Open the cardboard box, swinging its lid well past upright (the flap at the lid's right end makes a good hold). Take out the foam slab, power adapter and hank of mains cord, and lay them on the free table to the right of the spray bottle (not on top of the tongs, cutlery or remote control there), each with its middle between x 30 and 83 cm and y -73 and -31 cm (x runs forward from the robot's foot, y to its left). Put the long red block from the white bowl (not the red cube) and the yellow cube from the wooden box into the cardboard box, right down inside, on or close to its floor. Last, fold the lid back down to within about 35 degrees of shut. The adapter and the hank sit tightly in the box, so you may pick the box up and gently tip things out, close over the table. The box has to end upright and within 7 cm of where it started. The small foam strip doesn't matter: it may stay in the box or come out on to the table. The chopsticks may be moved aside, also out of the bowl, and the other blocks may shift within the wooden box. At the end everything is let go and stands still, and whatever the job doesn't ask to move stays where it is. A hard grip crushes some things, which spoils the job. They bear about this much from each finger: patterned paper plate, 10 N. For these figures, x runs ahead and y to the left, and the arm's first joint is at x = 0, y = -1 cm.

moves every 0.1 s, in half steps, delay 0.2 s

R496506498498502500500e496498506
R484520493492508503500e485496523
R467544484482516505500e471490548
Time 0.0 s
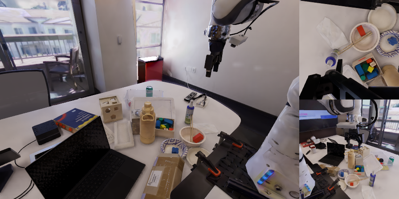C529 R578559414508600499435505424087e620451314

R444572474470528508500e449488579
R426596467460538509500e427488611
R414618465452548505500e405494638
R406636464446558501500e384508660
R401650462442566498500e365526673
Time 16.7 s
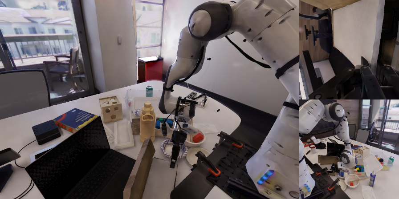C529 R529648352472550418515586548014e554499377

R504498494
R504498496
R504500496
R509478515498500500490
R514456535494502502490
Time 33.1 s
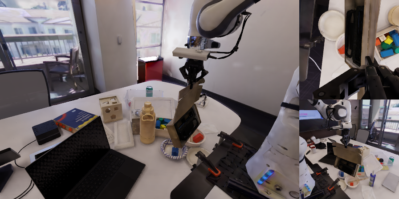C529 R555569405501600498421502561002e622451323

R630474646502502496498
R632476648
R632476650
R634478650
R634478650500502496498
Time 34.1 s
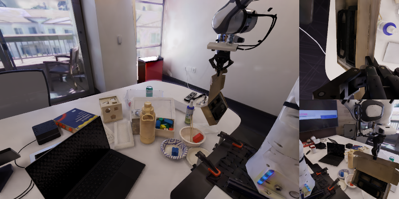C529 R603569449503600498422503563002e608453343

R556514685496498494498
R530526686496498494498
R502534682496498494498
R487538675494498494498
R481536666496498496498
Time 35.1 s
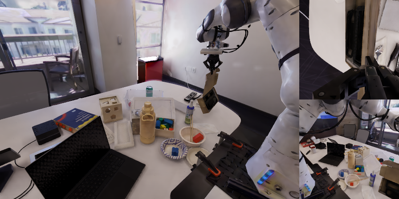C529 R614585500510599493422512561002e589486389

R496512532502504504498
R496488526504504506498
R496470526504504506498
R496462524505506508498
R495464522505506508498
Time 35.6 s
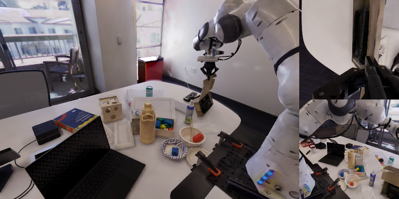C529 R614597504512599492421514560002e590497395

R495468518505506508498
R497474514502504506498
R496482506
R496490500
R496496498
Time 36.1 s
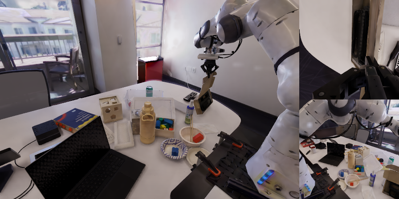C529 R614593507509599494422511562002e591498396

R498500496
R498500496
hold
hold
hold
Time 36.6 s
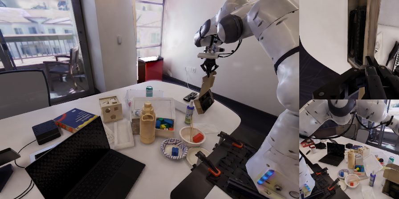C529 R613593507508599493422511562002e591498396

hold
R507516492
R515530487502500502498
R525542478
R531550476
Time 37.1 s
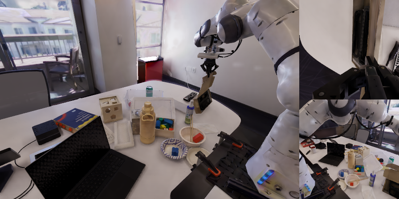C529 R614593507508599493422511562002e591498396

R542538469506498504498
R550524463506496504498
R555510456506496504498
R561504450506496504498
R568508442506496504498
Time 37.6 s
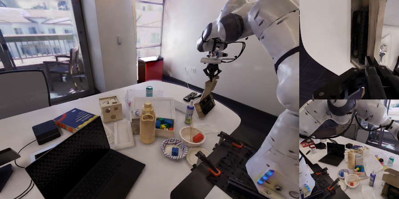C529 R620600503507599493423510563002e592496395

R574514435506496504498
R578518431506496504498
R579522427506496504498
R579522427508496503498
R579522425508496503498
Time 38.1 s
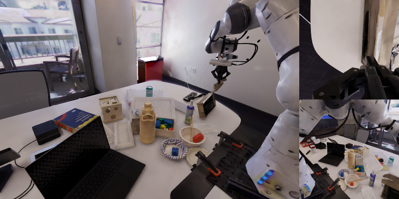C529 R633602493505600494423508564002e595489392

R579522425508496503498
R579526427508496503498
R578532429508496505498
R576536429508496505498
R576550431510498507498
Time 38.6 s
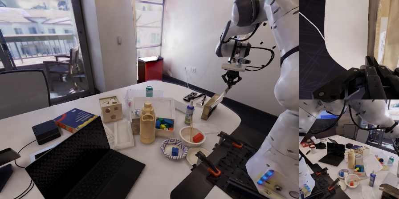C529 R647605481502600497423503563002e601483389

R572562433513498509498
R568574436517498515498
R564582438521496519498
R558590442523496521498
R555594444523496523498
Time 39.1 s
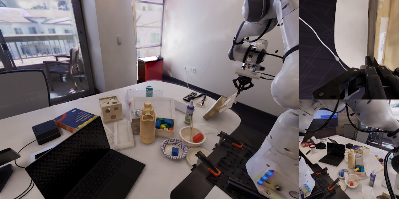C529 R661612471491599505423490563002e610481387

R549594449523496523498
R549598455526496524498
R547602459526498524498
R548606461526498524498
R542610467526496524498
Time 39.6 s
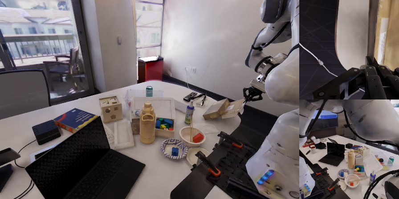C529 R669626462472594521428465560002e628485387

R539612475526496526498
R533604482523496523498
R529596486519496521498
R522570493513498511498
R514550499506498504498
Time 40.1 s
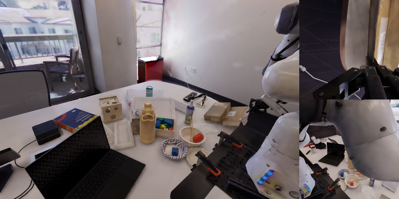C529 R675641457456583535436444553002e643495386

R504520496510498493498
R495496490515498483498
R486474477522500473498
R477458457526502464498
R468442440524502460498
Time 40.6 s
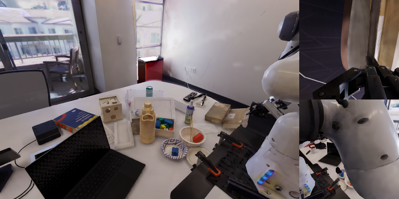C529 R676643459457579543435440546002e647497385

R461434426520502461498
R459428424508502463498
R457428429498504466498
R458430437488504471498
R454432445482504473498
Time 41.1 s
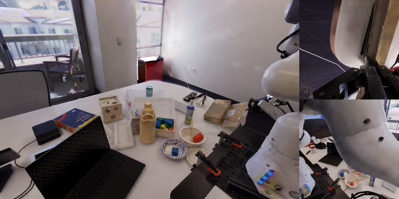C529 R671633457473578556426446540002e642485380

R453436455479504477498
R453438461477506481498
R456442471475506484498
R460446476471506486498
R463448490469506488498
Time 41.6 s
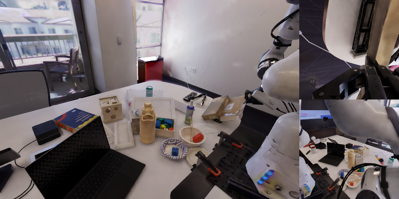C529 R662618457483583553422457544002e631473374

R466448500467508488498
R482466493475508490498
R481470509473508488498
R480472525469508490498
R471470546465508490498
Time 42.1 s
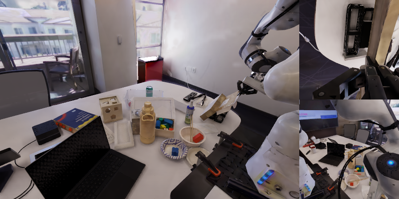C529 R651606464487591539421467552002e619467371

R462466569465506492498
R459476583468506494498
R464492590468504494498
R470510594467504492498
R472522600467502490498
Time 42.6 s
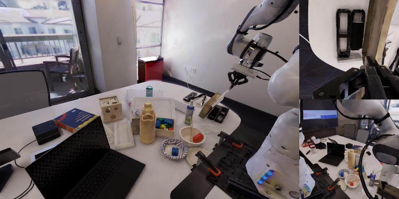C529 R641597475488597523422477558002e611467373

R464518596473502486498
R454512593477500483498
R445498586483500481498
R443484580485500479498
R454458567487500481498
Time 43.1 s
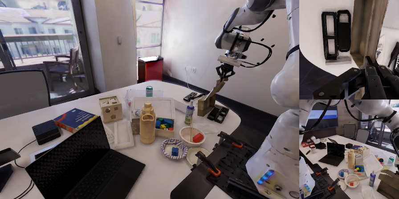C529 R627593493490599507422488562002e604476383

R468438556489500481498
R485438543491500485498
R496444534493500484498
R509474521495500486498
R515500515497500488498
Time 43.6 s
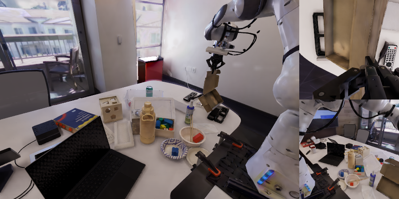C529 R616581502495600502422495562002e599481387

R517520509497500488498
R516526505495500490498
R516524505495500490498
R516520505497500490498
R512516505497500492498
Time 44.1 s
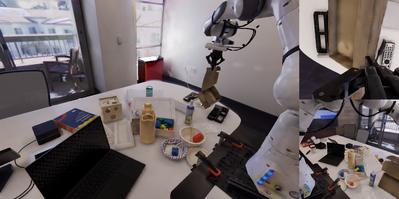C529 R616578503497600501422497563002e599482388

R506510504500500494498
R502504504
hold
hold
hold
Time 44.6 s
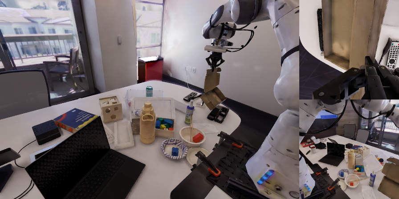C529 R617580504501600500422501563002e598484389

hold
hold
hold
hold
R506490474
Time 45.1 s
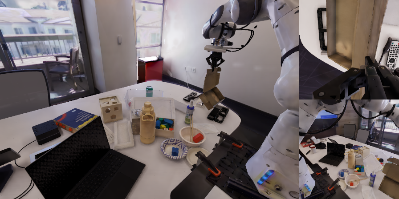C529 R617580504501600500422501563002e598483389

R513482451
R520466405
R522452368
R496448336
R468450316502496506498
R422464313503496508498
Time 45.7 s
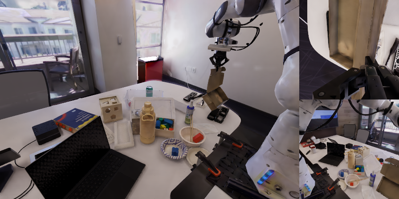C529 R623575493504600499423503564002e598474380

R386476317503496508498
R361488329505496508498
R353494337506498506498
R354496345506498506498
R356496349506498506498
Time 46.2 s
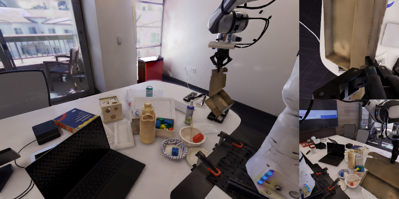C529 R609570467503600497422504563002e600459359

R358492353506498508498
R361490357506500508498
R363490358506500508498
R365490360506500506498
R369492362506500506498
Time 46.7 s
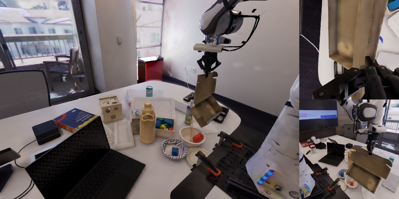C529 R581570442503600497422504563002e605452340

R371492364506498506498
R373494364506498506498
R375494366506498506498
R377496364506498506498
R377498364504496506498
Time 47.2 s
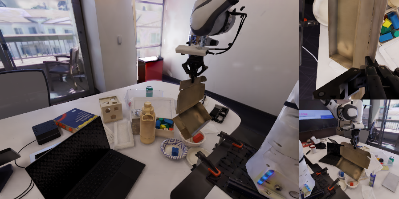C529 R552569415503600498421504561002e610450328

R379498359502496506498
R379500359503496508498
R381500357501494508498
R383502357501494508498
R383502357499494508498
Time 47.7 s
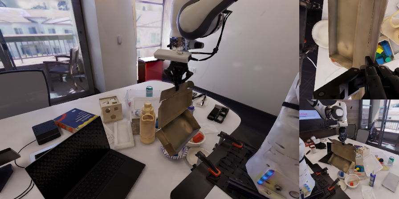C529 R528569389504600501418503558002e609450322

R383504359499492508498
R379508361496492506498
R373512364496492504498
R395552388496496504498
R416592411494498504498
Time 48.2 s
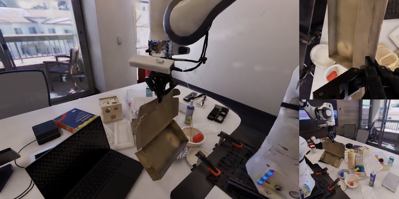C529 R508569362502600503415501552002e605450321

R458624445494500502498
R490640469494500502498
R515628479
R529610480
R533590480
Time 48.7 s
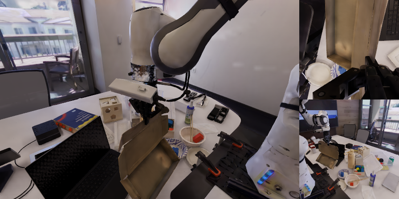C529 R500588350502600501414501551002e592451326

R531578480
R506570494
R480566507
R455562521
R442562532
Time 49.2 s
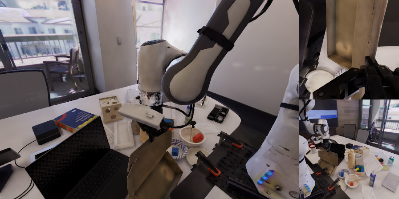C529 R504603347502600501413501550002e582454331

R436566536
R436568534
R440572530
R442572526
R445568522
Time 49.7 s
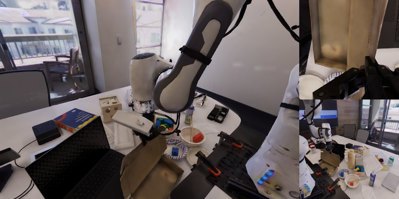C529 R496613353501600501414501550002e570460339

R449564519
R461546513500502502540
R472530506500502502540
R484516501500500502540
R490508501500500502540
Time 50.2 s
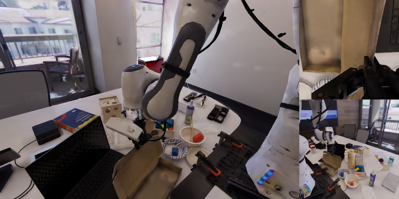C529 R490622357502600500414501551011e561467343

R492504501500500502530
R494504500500500502521
R494504500500500502511
R496504500
R498504500
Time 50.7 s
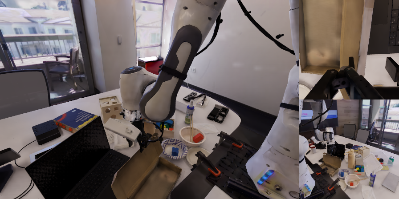C529 R489623357501600500414501551056e559468344

hold
hold
hold
hold
hold
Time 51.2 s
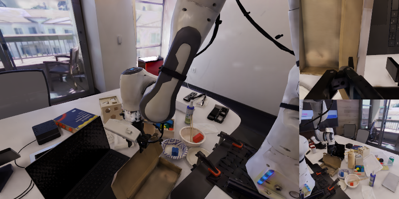C529 R488623357501600500414501551056e560468344

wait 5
R500472500500498500500
R500444500500494500500
R529422512500476500500
R564406524500458498500
R615420547498436496500
R658438562498420494500
R683456568498412494493
R689466566498408496493
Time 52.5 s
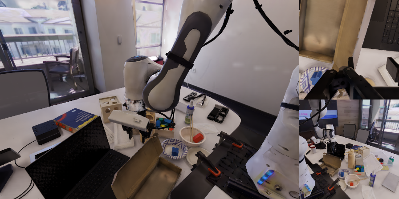C529 R495613364499600501403499525056e570462343

R682472563498406498493
R676478561498406500500
R670490561500406502500
R667500566500408502500
R661516572500412502500
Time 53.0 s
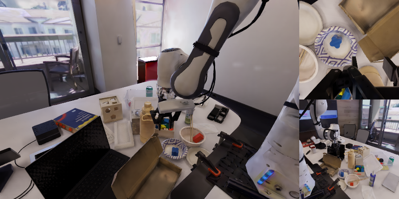C529 R526610379502600500406502466046e585455343

R655528574500414502500
R647544577500418502500
R641558577500420500500
R635574578498422500500
R629584580498424500500
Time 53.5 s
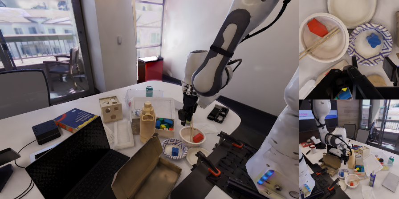C529 R552614393501600501433501426046e592455347

R611600573496430500500
R595612570498436500500
R557610548498454500500
R528604528498468500500
R505574514498480500500
